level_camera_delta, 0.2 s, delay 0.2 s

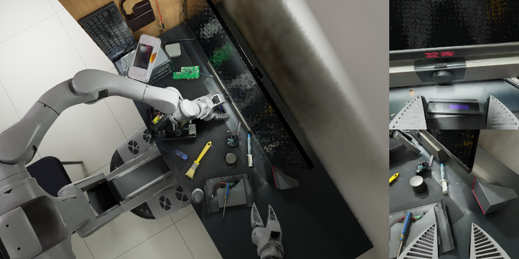R 264 1160 -198, 6 81 58, 99 0 -11, 51. L 119 1292 242, 50 84 23, 41 0 -91, 105. Camera 1309, 0 99 10, 100 0 0

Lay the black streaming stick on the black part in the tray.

R500500500500500500501 L499502500500500500499
